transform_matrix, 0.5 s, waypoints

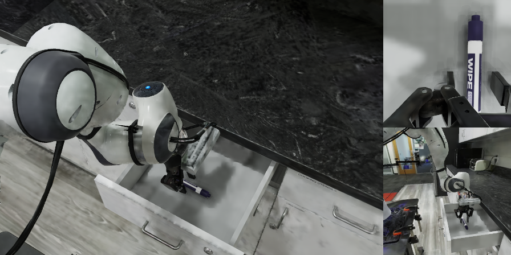R 549 -15 -156, -1 -28 -96, -100 3 0, 46. Camera 96 -271 814, 52 28 -81, 47 -88 0
matrix: -0.026 -1.000 -0.012 0.549 -0.961 0.028 -0.275 -0.015 0.275 0.004 -0.961 -0.156; gripper: 0.046

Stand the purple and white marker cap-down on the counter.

matrix: -0.025 -1.000 -0.013 0.548 -0.962 0.027 -0.273 -0.015 0.273 0.005 -0.962 -0.154
